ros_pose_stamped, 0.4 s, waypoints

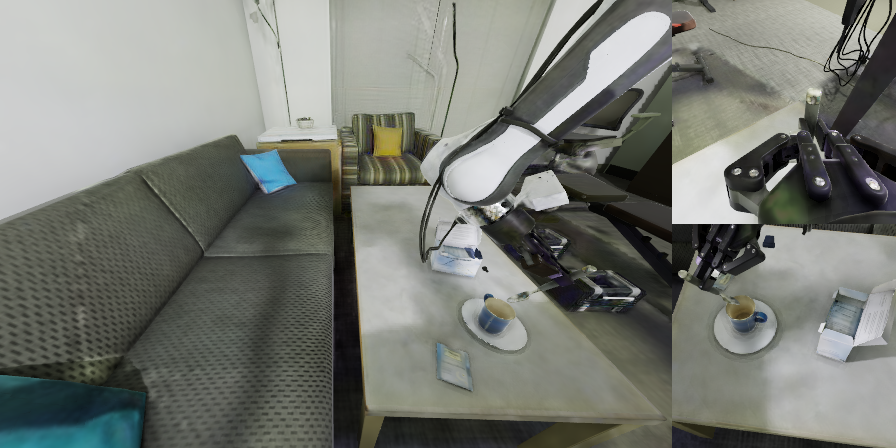R 473 0 214, -59 -59 -55, -70 71 0, 14. Camera 266 471 521, 83 -13 -54, -17 -99 -2
pose: {position: {x: 0.4729, y: 0.0002, z: 0.2139}, orientation: {x: 0.337, y: -0.814, z: 0.179, w: 0.437}}
gripper: {position: 0.0143}

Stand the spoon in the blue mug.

pose: {position: {x: 0.4782, y: 0.0061, z: 0.1799}, orientation: {x: 0.336, y: -0.816, z: 0.178, w: 0.436}}
gripper: {position: 0.0005}
